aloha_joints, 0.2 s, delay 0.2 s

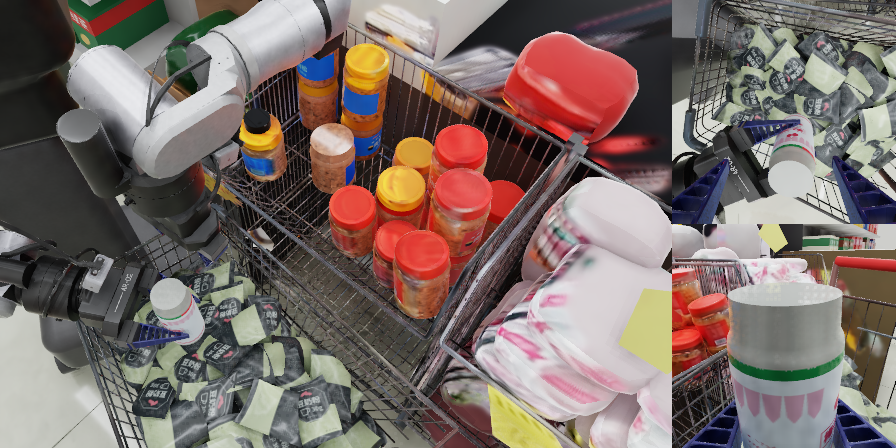R joints -22 -15 65 -74 -28 -19 -100, 314 180 212, 50 87 -4, 87 -50 0, 54. L joints -57 73 -44 -124 91 94 -100, 274 213 343, -14 0 -99, 81 58 -11, 78. Camera 700 262 1001, -50 19 -84, 35 94 1
[-1.003, 1.275, -0.771, -2.163, 1.596, 1.647, -1.741, 0.76, -0.387, -0.262, 1.126, -1.288, -0.493, -0.331, -1.744, 0.53]

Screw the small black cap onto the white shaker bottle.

[-0.747, 1.678, -0.703, -2.305, 1.745, 1.457, -1.900, 0.76, -0.387, -0.262, 1.126, -1.288, -0.492, -0.332, -1.745, 0.13]
